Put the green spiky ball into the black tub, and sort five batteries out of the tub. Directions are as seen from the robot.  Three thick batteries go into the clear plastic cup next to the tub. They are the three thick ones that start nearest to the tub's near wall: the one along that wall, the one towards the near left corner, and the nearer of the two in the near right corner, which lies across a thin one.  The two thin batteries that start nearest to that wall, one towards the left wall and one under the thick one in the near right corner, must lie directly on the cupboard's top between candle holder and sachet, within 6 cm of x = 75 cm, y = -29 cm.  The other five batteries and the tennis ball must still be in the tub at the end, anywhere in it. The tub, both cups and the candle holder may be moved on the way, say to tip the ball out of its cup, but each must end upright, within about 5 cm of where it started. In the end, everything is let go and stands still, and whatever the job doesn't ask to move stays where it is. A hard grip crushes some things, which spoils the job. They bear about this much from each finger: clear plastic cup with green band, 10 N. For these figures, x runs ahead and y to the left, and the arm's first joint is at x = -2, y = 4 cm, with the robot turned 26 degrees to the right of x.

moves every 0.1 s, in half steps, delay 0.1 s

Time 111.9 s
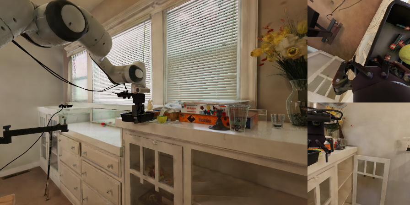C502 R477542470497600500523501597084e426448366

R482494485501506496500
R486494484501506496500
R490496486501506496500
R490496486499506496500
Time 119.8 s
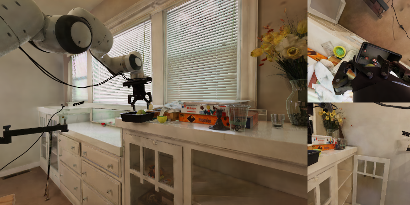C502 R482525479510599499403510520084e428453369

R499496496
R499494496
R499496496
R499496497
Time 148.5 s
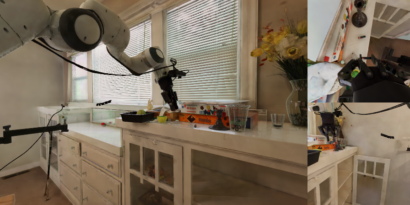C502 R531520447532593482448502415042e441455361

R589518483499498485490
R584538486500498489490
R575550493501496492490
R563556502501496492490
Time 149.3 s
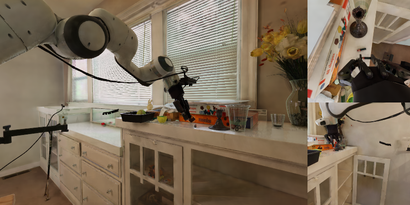C502 R544531438536590476447499415042e446461360

R525524524506496496490
R523520523506496496490
R523520523508498496490
R523518525508498496490
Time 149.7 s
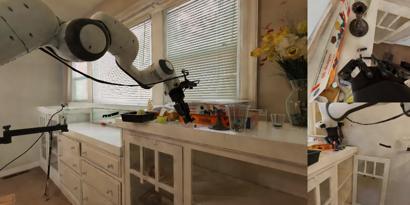C502 R545535438536590476448498415042e446462361

R521520525508498496490
R520518526508498495490
R520512526508498495490
R518506526508498495490
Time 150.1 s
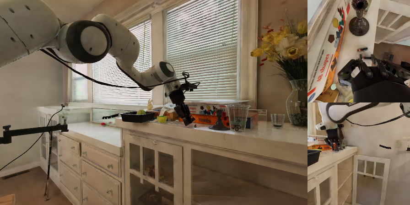C502 R545537438536590476448498415042e447463361

R519502524508498495490
R517502523506498494490
R518502521506498496490
R515502518506500496490
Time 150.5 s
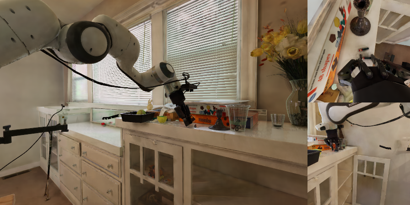C502 R546538439537590478449500414042e447464361

R512502515
R507500511
R502500505
hold
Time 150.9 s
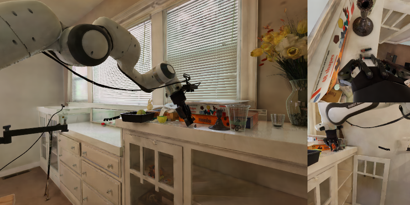C502 R548538441538590480449502414042e447465362

hold
hold
hold
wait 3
R499500497499500502535
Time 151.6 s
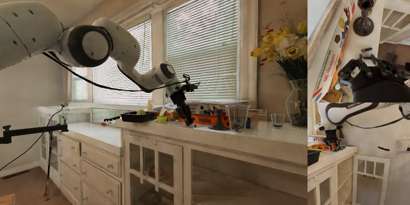C502 R548538441538590480449502414042e447466362

R498500499499500502535
R498500499499500502535
R498500499499500502526
R498500499499500502517
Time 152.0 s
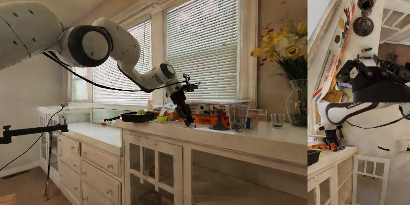C502 R548538441538590480449503414068e447466362

R498500499499500502508
hold
hold
hold
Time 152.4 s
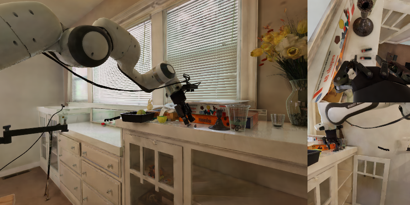C502 R548538441538590479448502414076e447466362

hold
hold
hold
hold
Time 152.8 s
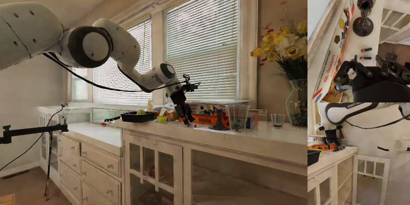C502 R548538441538590479448502414076e447466362

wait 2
R498472499500498500500
R498444499503500499500
R495412502507502498500
R489390502511506498500
R475404506518514502500
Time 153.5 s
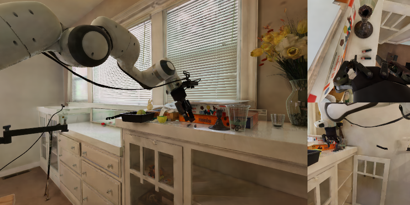C502 R549529442539590481448505415076e447464362

R465428509524522504500
R458462510530532506500
R454490509533540510500
R452504510536542511500
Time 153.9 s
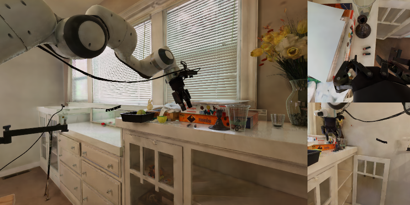C502 R545520445536592488440513421076e445460360

R452508510539544510500
R450504510542544509500
R447502506540544508500
R441500504539544510500
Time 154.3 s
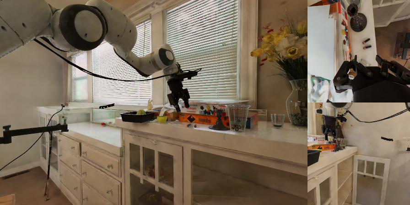C502 R540521450529596501424524440076e445454356

R438500501539544510500
R438500501539546510500
R437502498539546510500
R437502498539544510500
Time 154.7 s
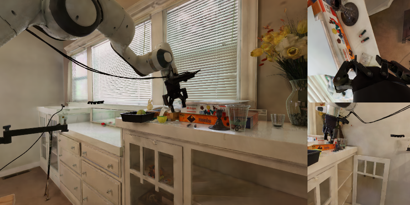C502 R534522455526595514412530462076e443447351

R435502498538544512500
R436502496538544512500
R436502494538544512500
R436502494539544510500
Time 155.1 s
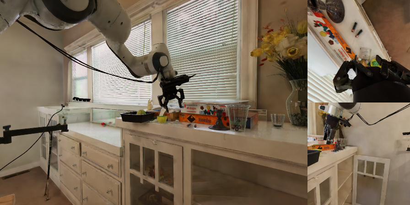C502 R528522459525593528405530487076e440441348

R436502494539546510500
R434502493538546512500
R435502491538544512500
R434500493538544512500
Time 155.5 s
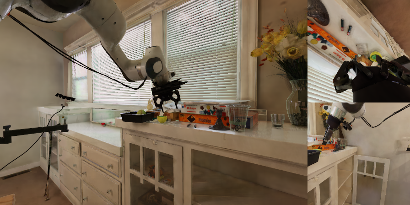C502 R523523462528587540404525512076e437437345

R434500493536544511500
R434500493536544511500
R439500491535542510500
R450498486527532508500
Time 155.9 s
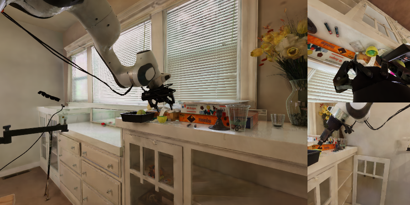C502 R516523466533580550408516535076e433435345

R456498482523528506500
R463496480521526507500
R464496481521524507500
R464496483519524507500
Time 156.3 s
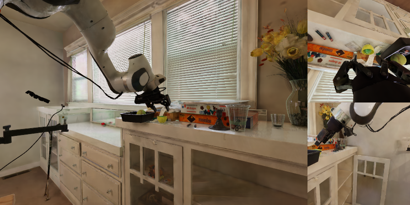C502 R513524467537575555412509547076e430434347

R469496480513518505500
R468496482513518505500
R468494482515518505500
R471494481515516505500
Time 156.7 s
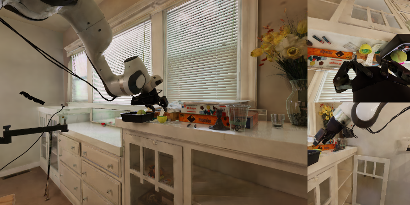C502 R511524468540573556416505553076e427433349

R473496480511512504500
R477498477508508503500
R482496474505506504500
R484496475503504503500
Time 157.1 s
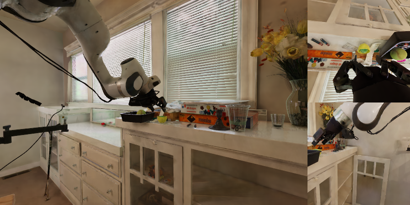C502 R509524469541571557418502557076e425433350

R484496475503504503500
R484496475
R484498475
R486504480
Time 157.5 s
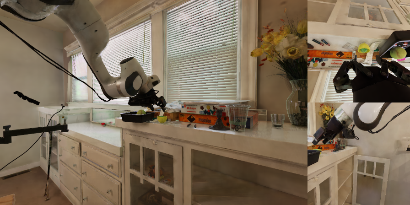C502 R509523468542570558419500558076e425432349

R490506486
R494506494
R498504499
R501502504
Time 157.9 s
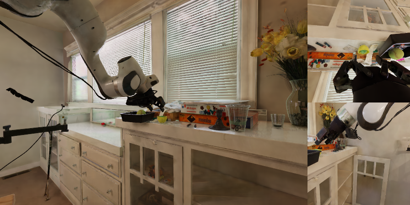C502 R507523465541571558419500559076e424431348

R502502505
R502500505
R504500506
R504500506
R504500506
R504500506
R504500506
R504502506
R502502505
R502504505
